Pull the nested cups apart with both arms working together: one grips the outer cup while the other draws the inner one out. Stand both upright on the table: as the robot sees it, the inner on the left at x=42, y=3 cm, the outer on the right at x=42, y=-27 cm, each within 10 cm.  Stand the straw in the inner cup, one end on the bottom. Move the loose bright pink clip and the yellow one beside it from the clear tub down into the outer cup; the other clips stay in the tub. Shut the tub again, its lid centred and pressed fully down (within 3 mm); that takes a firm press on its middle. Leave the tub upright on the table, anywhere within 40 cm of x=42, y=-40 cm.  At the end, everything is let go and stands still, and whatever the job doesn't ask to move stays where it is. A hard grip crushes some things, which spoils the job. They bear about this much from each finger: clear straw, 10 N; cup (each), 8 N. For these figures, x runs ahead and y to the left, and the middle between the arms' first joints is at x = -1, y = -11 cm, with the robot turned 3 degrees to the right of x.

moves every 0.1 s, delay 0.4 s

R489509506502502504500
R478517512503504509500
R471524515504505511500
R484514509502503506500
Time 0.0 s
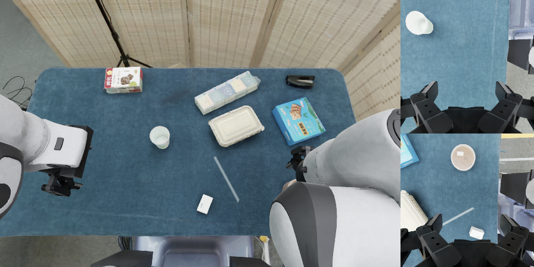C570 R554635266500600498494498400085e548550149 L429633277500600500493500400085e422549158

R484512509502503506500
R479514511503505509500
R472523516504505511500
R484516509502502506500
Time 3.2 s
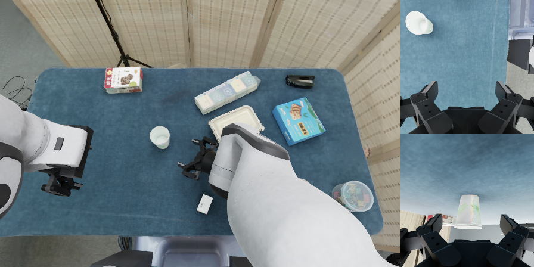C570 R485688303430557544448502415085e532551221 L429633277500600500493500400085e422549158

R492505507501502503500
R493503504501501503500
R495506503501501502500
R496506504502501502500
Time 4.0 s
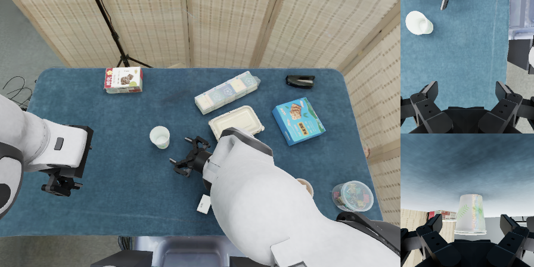C570 R478693307428548550443500418085e526557229 L429633277500600500493500400085e422549158

hold
hold
hold
R493507505
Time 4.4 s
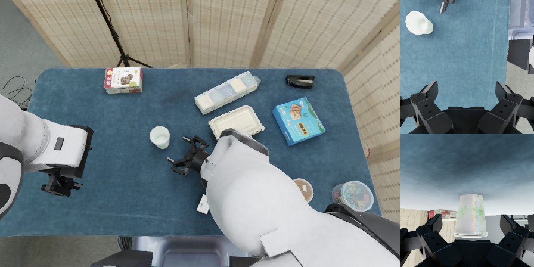C570 R476695308427546551443500418085e525559230 L429633277500600500493500400085e422549158

R486514509
R482517512
R484513511
R486505511
R485504512
R484504511
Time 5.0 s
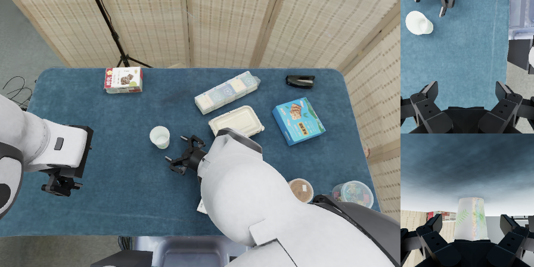C570 R473698310427545551443500418085e523562233 L429633277500600500493500400085e422549158

R485504510
R493502506499500500474
R499501502499500500474
R502501500500500500478
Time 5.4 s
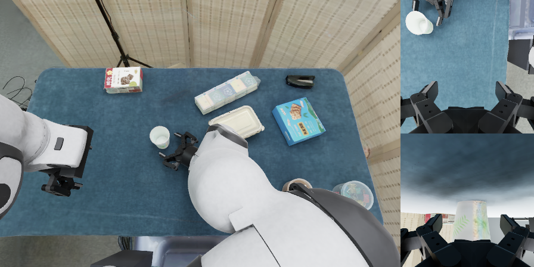C570 R466700315427545551443500418085e519566236 L429633277500600500493500400085e422549158

R501501499500500500488
R500500500
hold
hold
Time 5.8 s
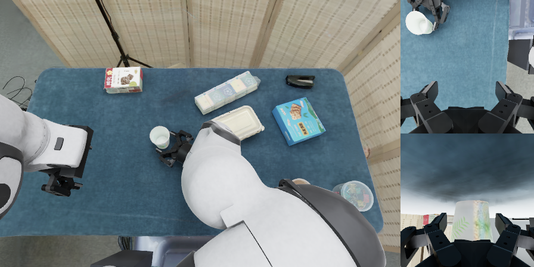C570 R464701317427545551442500418066e518567237 L429633277500600500493500400085e422549158

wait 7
R500497500
R499493500
R500489500 L514506503500500495500
R500487499 L528513505500500489500
R501490498 L528514507500500489500
R505485497500498500500 L525514507499499490500
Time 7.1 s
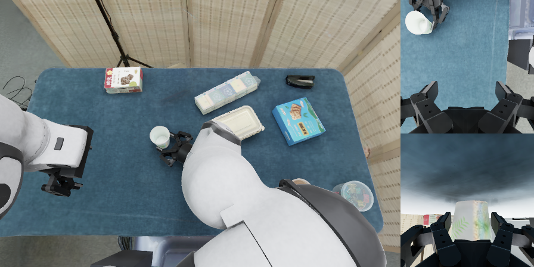C570 R464701317427545551442500418059e518567236 L429633277500600500493500400085e422549159

R509479496 L529511507500499489500
R510478497500498500500 L528512507500500490500
R512479495500496499500 L526513507500500490500
R514480494499494500500 L528513507500500488500
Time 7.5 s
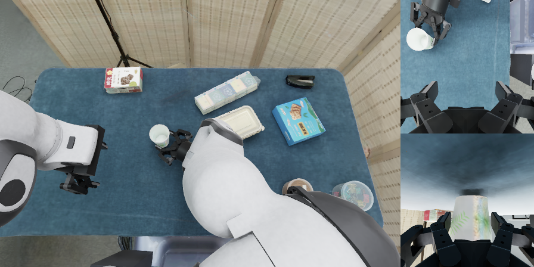C570 R464696317427545551443500418059e520564234 L438637279513599500494501400085e420547162

R516479496500495500500 L527512507500500489500
R518481495500495500500 L528514506500499490500
R517487492499494500500 L530513508500499489500
R518488493500494501500 L528513507500500490500
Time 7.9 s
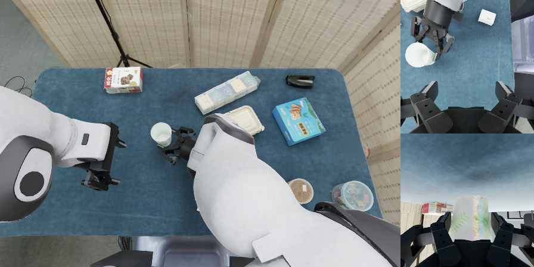C570 R468688315425546547447500415059e524559230 L450642281528596499495501400085e418545168

R524486494500494501500 L527514507500500490500
R527488490500494500500 L530512508500499488500
R527488491500495500500 L529512508500499489500
R528489491500495501500 L528514508500500491500
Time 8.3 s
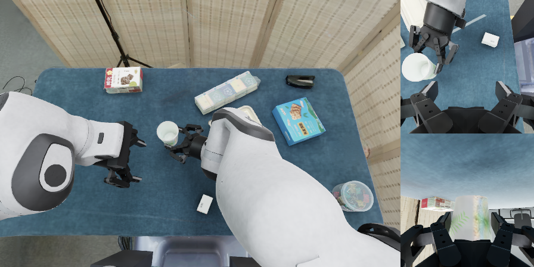C570 R475681314421546541453500412059e530554225 L462648283542591499495501400085e417543176

R530492489500494501500 L528512509500500491500
R534491490500495501500 L531513509500500490500
R524492492500497500500 L521510507500499493500
R521494492500496500500 L522509507500499493500
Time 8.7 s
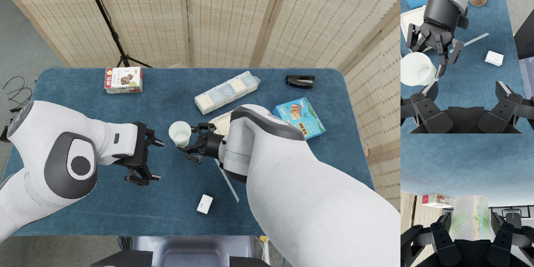C570 R486676311419546536460500408059e537551222 L473653285555584499496501400085e418542186

R524496491500495500500 L526510507501499491500
R535495490500494501500 L534516508500500489500
R535496490500494501500 L534518509500500489500
R528500490500493500500 L532513511500499488500
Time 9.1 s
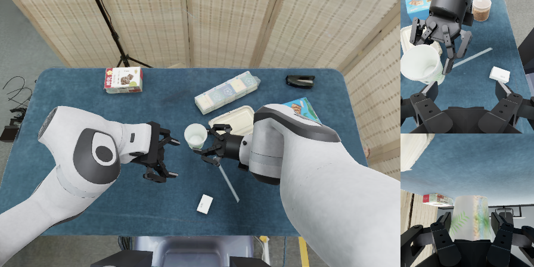C570 R497673308416545531466500406059e543549220 L484658288564577498497501400085e422541196

R521503492500495500500 L526510509500499489500
R524507493500494500500 L527513507500500488500
R529510492500493500500 L530513508500499486500
R522508495500495500500 L521511507500499491500
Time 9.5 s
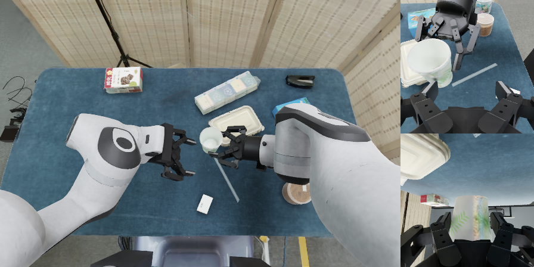C570 R510672304414545524473500404059e547548220 L497663290575566498497501400085e429543207

R519511495500495501500 L521511507500499491500
R518516493500493500500 L527507508500499488500
R517515496500495501500 L522511506501499490500
R518517497501495501500 L522514505500500492500
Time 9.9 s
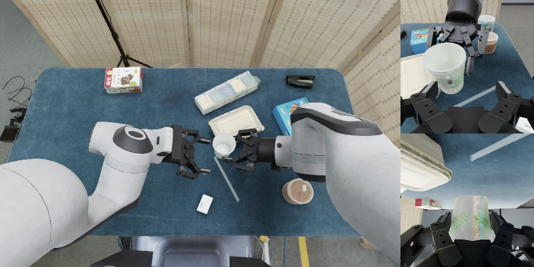C570 R520675301413546517481500402059e549550223 L508668292585553499498500400085e436546217

R515521494501493500500 L527505507500499489500
R513520496500495500500 L523508506500500491500
R513520497500496501500 L520513504500500496500
R509519497500495501500 L518503504
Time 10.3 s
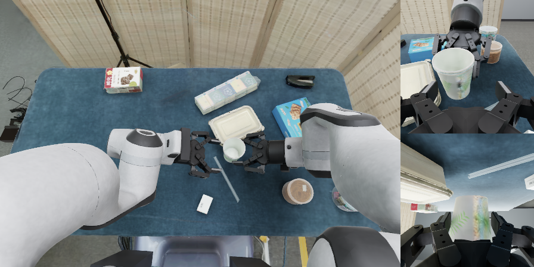C570 R529681299412545510488500401059e551555232 L518673294592540499499500400085e444552228

R509521498500495501500 L520501503
R508518499500496501500 L517506501
R504506499 L513506502
L511503503
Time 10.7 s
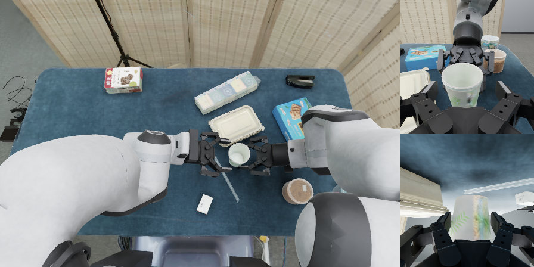C570 R534690297411546504496500400059e552561240 L527676296595530499499500400085e449557234

R498498500 L510503502
L509503501
L508503501
L508502502
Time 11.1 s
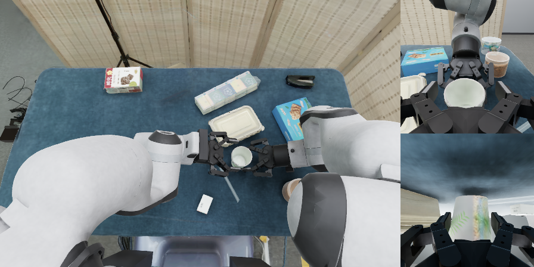C570 R537696297411545500500499400059e553567245 L533677296595530499499500400085e452558235

L508503501
L507503501
L504502501
L501501502
